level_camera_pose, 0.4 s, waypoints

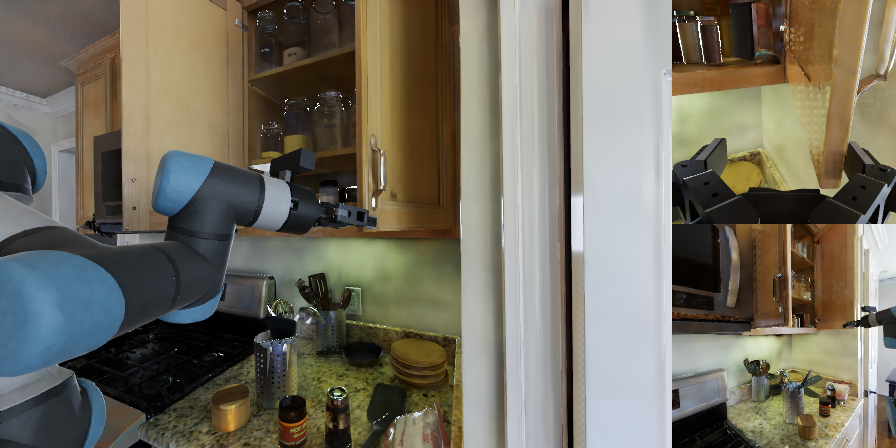R 32 0 491, 75 17 64, 65 0 -76, 85. Camera 518, 0 0 100, 100 1 0
R508500373575517564565500424085

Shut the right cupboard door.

R502500379575517564565500424085
